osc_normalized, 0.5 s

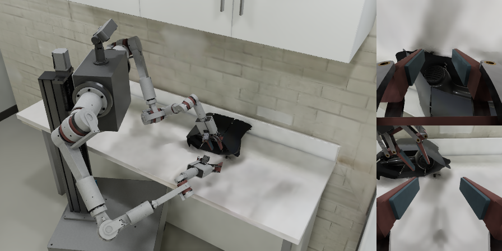R 518 -74 111, 43 83 -36, 89 -46 -1, 63. L 521 68 89, 36 8 -93, -90 29 -33, 44. Camera 539 -1497 1290, -9 82 -56, 99 10 0

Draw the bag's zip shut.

[0.000, 0.000, 0.000, 0.000, 0.000, 0.000, -0.64, 0.114, -0.012, -0.078, 0.024, 0.216, -0.050, -0.16]
